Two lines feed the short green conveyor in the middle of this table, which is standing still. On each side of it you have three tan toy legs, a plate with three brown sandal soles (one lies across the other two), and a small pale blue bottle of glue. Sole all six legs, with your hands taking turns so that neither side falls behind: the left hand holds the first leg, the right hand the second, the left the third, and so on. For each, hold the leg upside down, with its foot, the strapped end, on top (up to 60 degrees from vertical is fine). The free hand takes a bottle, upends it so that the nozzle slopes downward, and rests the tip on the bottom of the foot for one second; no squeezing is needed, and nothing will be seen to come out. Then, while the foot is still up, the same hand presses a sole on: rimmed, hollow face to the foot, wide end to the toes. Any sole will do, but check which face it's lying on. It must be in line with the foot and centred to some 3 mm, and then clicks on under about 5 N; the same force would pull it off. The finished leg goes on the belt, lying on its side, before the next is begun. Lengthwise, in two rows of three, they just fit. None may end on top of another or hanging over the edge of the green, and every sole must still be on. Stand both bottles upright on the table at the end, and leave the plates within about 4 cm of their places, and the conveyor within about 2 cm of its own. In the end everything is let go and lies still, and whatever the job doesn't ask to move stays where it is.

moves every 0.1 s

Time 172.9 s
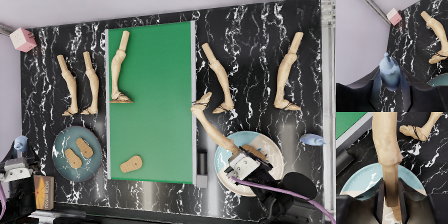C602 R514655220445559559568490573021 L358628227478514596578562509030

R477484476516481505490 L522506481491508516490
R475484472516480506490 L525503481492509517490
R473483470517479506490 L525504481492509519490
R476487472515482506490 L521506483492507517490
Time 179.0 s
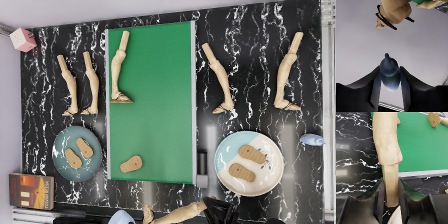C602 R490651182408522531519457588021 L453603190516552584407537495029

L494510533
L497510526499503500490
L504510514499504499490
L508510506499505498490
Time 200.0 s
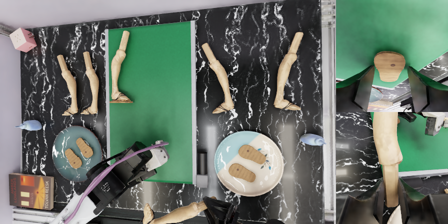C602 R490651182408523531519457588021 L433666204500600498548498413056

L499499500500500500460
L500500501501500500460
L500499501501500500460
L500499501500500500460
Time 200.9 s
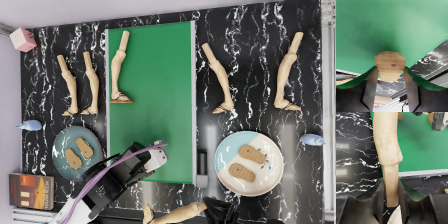C602 R490651182408523531519457588021 L433660204501600497550497413042

L508435492493484484490
L508434486491481482490
L509436483489480481490
L513436480489480480490
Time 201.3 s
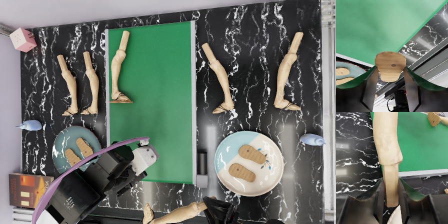C602 R490651182408523531519457588021 L436645203514599492562485423042

L515438479488479480490
L516438478488479479490
L516437478488479479490
L517436478489479478490
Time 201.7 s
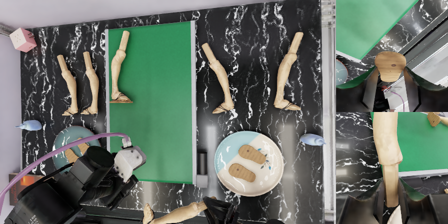C602 R490651182408523531519457588021 L439632198530594487572468438042

L518435479489479478490
L519435479489479477490
L520434479490479477490
L522437480490480477490
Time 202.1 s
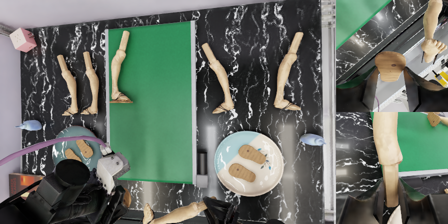C602 R490651182408523531519457588021 L443619192546588486577452457042

L525438481491481477490
L525454487494486481490
L522470493496490485490
L519483495498495488490
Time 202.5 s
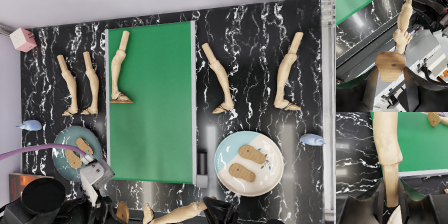C602 R490651182408523531519457588021 L447610189558581489576442473042

L517491495498498490490
L516492496500499491490
L515489496501500491490
L513487496502500491490
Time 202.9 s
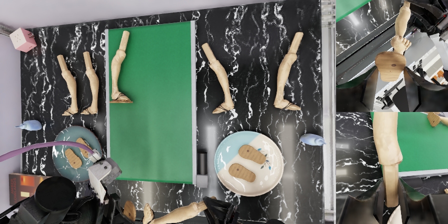C602 R490651182408523531519457588021 L450612189559580488577440477042

L510485496502501491490
L507485497502501492490
L506484497502501492490
L506484497502502492490
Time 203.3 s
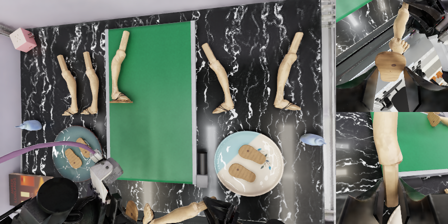C602 R490651182408523531519457588021 L451612189560579489576439477042

L505484496502502492490
L504485496502502493490
L503490497502501495490
L502496499
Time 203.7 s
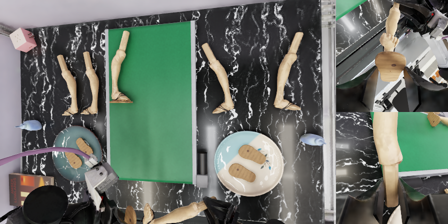C602 R490651182408523531519457588021 L452608188565575490572435475042

L502501500
L501503501
L501503501
L500504501
L500503501
L500503501
L500503501
L500503501
L500503501
L500503501
L501505502499502499490
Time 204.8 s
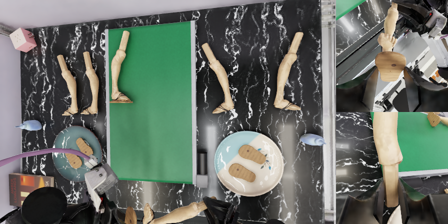C602 R490651182408523531519457588021 L453608188566575490571434475042

L502507503500503497490
L503508504500505494490
L503507505501506492490
L504503505502505492490
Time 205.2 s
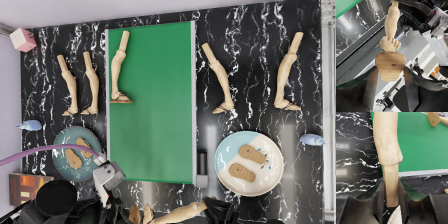C602 R490651182408523531519457588021 L454611187566573486569433474042

L506501505503504493490
L505500505503502495490
L503499504503502496490
L501498504502501497490
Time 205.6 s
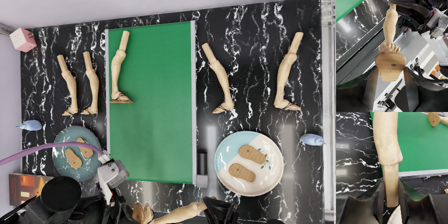C602 R490651182408523531519457588021 L455613188568572486567431472042

L500498504502501497490
L499498503502501497490
L499498503
L498497502
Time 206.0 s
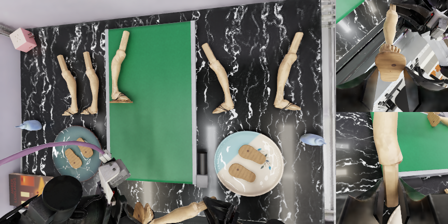C602 R490651182408523531519457588021 L456613188569571486566431472042

L499495502
L499496501
L498496500
L498497500
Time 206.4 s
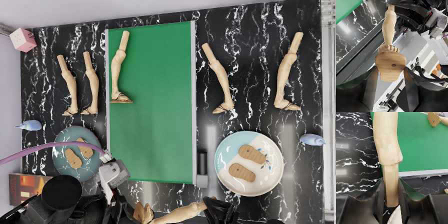C602 R490651182408523531519457588021 L456613188570570485565430470042

L499497500
L499498500
L499498499
L499497499
L499498500
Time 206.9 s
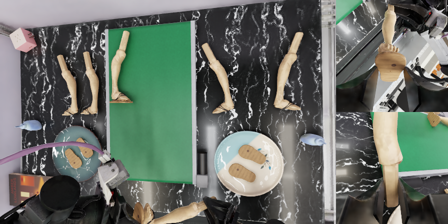C602 R490651182408523531519457588021 L455612188570570486564430470042

hold
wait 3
L497497502
L493494504500498500490
L495497504
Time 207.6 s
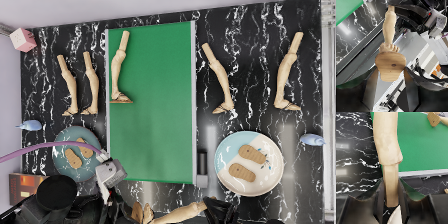C602 R490651182408523531519457588021 L455612189570570487564430470042

L499499501
L503500497
L503500497
L502500498
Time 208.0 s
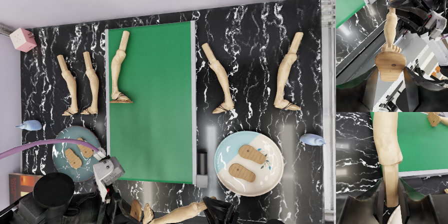C602 R490651182408523531519457588021 L454612190571570488565429471042

L502500498
L502500498
L502500498
L501500498
L501501498
L501501498
L501500498
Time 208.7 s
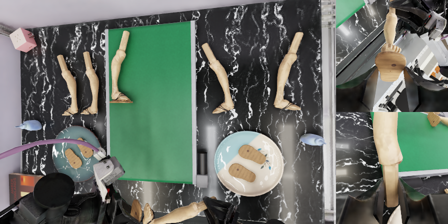C602 R490651182408523531519457588021 L454612190571570488565429471042

hold
hold
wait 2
L502501500
L504502500501499501490
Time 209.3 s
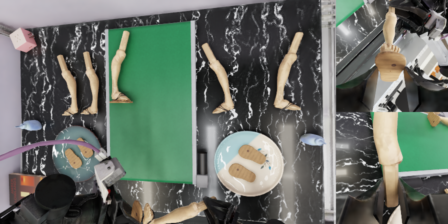C602 R490651182408523531519457588021 L455612189571570487565429471042

L505504500
L505506501
L505508502
L505509502
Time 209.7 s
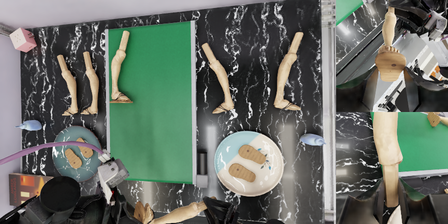C602 R490651182408523531519457588021 L456613189570570487565430472042

L505507503
L507507503
L507507503
L509509503
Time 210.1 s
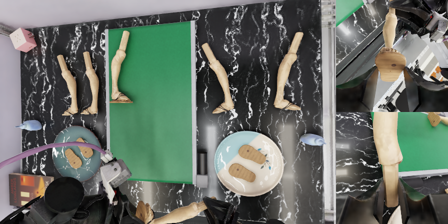C602 R490651182408523531519458588021 L457614188570570488565430471042

L511511503
L509509503
L508508502
L508506502
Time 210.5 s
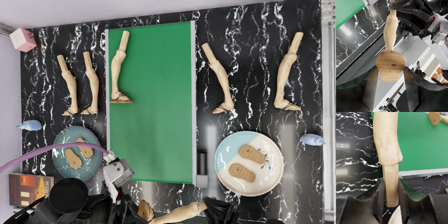C602 R490652182408523531519458588021 L458616188569571489566431471042

L507505502
L506503503
L506503503
L506503503
L506503503
L506503503
L506503502
